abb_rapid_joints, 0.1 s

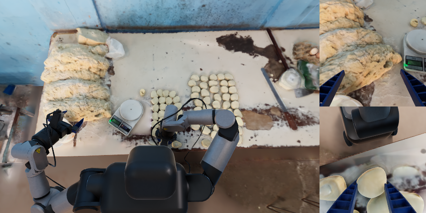R joints -97 -56 95 -118 76 -64 1, 224 -92 18, -29 7 -96, 25 97 0, 45. L joints 19 51 55 -124 -89 -77 -65, 338 409 186, 74 -31 -60, -39 -92 -1, 102. Camera 67 -46 1144, 33 -2 -95, -1 -100 2
T_ROB_R: MoveAbsJ [-96.7,-55.6,94.9,-118.4,76.0,-63.9,1.4], vmax, fine, tool0;
T_ROB_R: g_MoveTo 45.3;
T_ROB_L: MoveAbsJ [19.2,50.8,55.3,-124.1,-88.6,-77.5,-64.8], vmax, fine, tool0;
T_ROB_L: g_MoveTo 102.2;

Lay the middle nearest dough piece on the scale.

T_ROB_R: MoveAbsJ [-99.1,-57.4,92.9,-119.6,73.0,-66.1,1.1], vmax, fine, tool0;
T_ROB_R: g_MoveTo 42.6;
